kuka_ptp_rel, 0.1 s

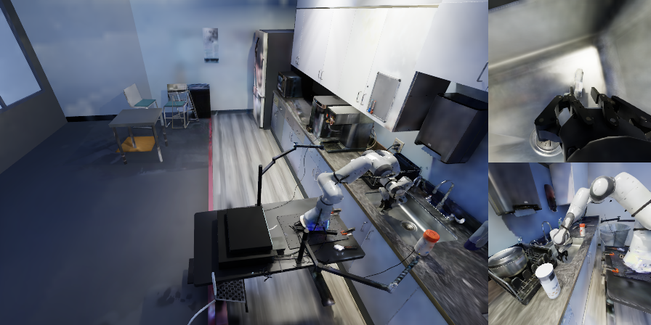R joints -5 45 9 -102 -1 135 24, 594 59 -97, -20 10 -98, 39 92 1, 48. Camera -796 -1037 1280, 16 81 -56, 98 -19 0

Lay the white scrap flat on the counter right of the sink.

PTP_REL {A1 0.10, A2 0.57, A3 -0.10, A4 0.11, A5 -0.01, A6 0.46, A7 0.00}
GRIP(48.2)
